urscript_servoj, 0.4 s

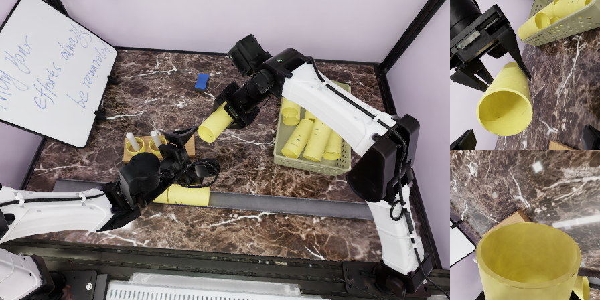R joints 43 136 131 -61 -22 78, 394 -7 142, 6 53 -85, -56 -68 -47, 52. L joints -53 99 37 49 -12 57, 309 51 146, 74 -63 -24, -49 -26 -83, 90. Camera 0 5 724, 45 -3 -89, -2 -100 2
servoj([0.7448, 2.3678, 2.2795, -1.0687, -0.3772, 1.3561]) # right
rq_move(111) # right
servoj([-0.9225, 1.7354, 0.6513, 0.8499, -0.2027, 0.9916]) # left
rq_move(7) # left

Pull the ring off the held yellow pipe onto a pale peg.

servoj([0.7442, 2.3659, 2.2779, -1.0666, -0.3794, 1.3525]) # right
rq_move(223) # right
servoj([-0.8830, 1.7983, 0.7392, 0.8700, -0.1287, 1.0003]) # left
rq_move(5) # left
